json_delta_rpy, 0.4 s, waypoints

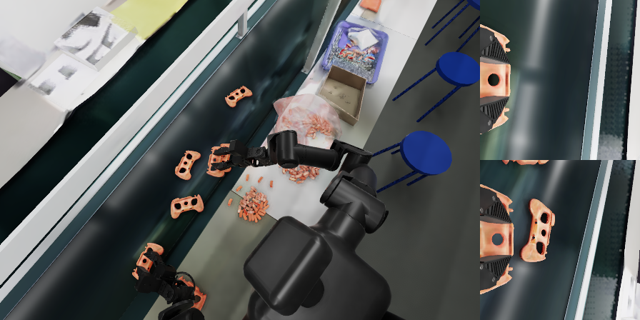R 471 -164 86, 69 43 -59, 53 -84 0, 43. L 401 330 47, 76 26 -60, 32 -95 0, 43. Camera 164 23 1018, 22 -26 -94, -75 -66 0

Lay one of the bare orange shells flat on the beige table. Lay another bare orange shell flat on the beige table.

{"right": {"position": {"x": -46.5, "y": 45.7, "z": -4.6}, "rotation": {"roll": -0.2, "pitch": 0.3, "yaw": 12.8}, "grip": 0.26}, "left": {"position": {"x": 2.8, "y": 1.9, "z": 29.1}, "rotation": {"roll": 0.2, "pitch": -0.8, "yaw": 0.0}, "grip": 0.26}}
